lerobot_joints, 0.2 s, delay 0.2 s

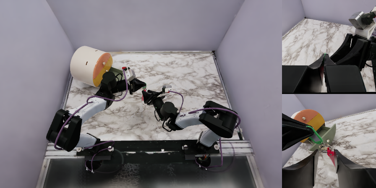R joints 59 93 27 72 35 23, 283 1 188, 92 39 9, 38 -80 -46, 38. L joints -27 79 42 37 46 0, 295 24 251, 30 -95 -1, -95 -30 2, 2. Camera -173 44 954, 50 -1 -87, -2 -100 0
{"right_j1.pos": 58.7, "right_j2.pos": 92.5, "right_j3.pos": 27.4, "right_j4.pos": 72.4, "right_j5.pos": 35.1, "right_j6.pos": 23.1, "right_grip.pos": 43, "left_j1.pos": -27.4, "left_j2.pos": 79.0, "left_j3.pos": 41.6, "left_j4.pos": 36.7, "left_j5.pos": 46.0, "left_j6.pos": -0.1, "left_grip.pos": 3}

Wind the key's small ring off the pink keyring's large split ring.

{"right_j1.pos": 60.0, "right_j2.pos": 95.4, "right_j3.pos": 30.5, "right_j4.pos": 72.5, "right_j5.pos": 40.4, "right_j6.pos": 23.8, "right_grip.pos": 43, "left_j1.pos": -27.4, "left_j2.pos": 79.0, "left_j3.pos": 41.6, "left_j4.pos": 36.7, "left_j5.pos": 46.0, "left_j6.pos": -0.1, "left_grip.pos": 0}
